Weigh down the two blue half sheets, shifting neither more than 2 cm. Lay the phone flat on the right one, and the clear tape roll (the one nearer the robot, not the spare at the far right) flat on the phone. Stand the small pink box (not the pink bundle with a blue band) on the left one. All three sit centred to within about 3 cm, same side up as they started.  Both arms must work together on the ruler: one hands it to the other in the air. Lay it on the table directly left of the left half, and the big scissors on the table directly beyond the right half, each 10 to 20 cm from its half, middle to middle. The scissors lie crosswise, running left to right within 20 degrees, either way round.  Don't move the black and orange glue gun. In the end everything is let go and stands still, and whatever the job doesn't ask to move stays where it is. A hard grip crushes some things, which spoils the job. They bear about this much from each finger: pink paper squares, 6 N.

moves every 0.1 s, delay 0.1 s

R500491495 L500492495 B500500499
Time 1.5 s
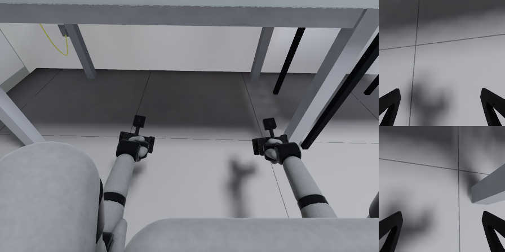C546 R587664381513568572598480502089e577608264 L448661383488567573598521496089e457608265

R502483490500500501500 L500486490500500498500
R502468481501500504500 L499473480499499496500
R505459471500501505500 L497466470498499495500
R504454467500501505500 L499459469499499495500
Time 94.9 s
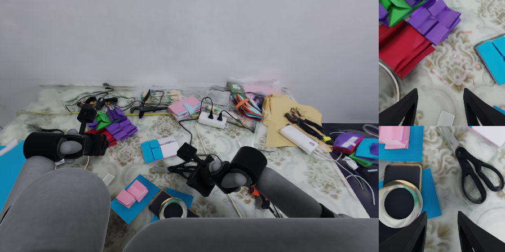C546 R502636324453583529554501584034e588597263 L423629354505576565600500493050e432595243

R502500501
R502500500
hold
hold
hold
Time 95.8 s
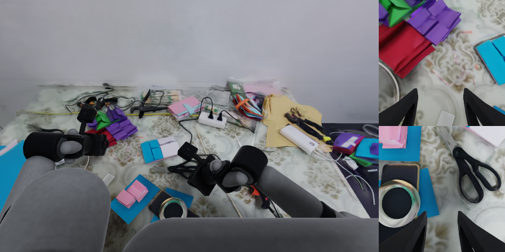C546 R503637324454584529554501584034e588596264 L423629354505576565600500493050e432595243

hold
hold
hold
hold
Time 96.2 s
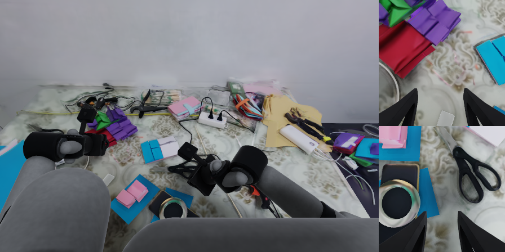C546 R503637324454584529554501584034e588596264 L423629354505576565600500493050e432595243

hold
hold
hold
hold
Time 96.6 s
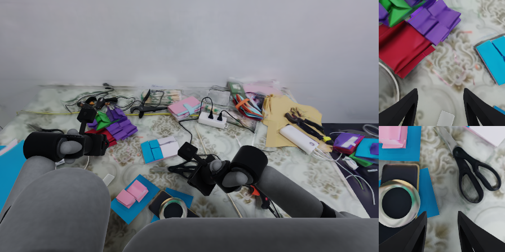C546 R503637324454584529554501584034e588596264 L423629354505576565600500493050e432595243

done
